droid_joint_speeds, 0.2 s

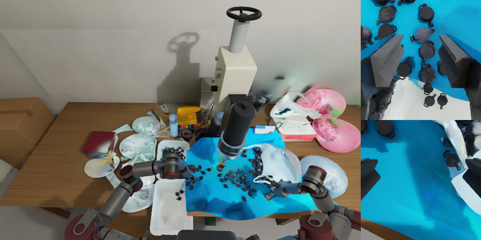R joints 136 -28 -87 -121 84 129 12, 321 -460 159, 30 3 -95, 61 -77 17, 82. L joints 9 93 -26 -75 -66 88 -21, 396 5 167, 14 -35 -93, -92 -38 0, 37. Camera -53 62 1222, 66 3 -75, 3 -100 -1

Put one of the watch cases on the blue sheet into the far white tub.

[0.00, 0.00, 0.00, 0.00, 0.00, 0.00, 0.00, 0.01, 0.10, 0.01, 0.05, 0.01, 0.08, -0.07, 0.00, 0.57]
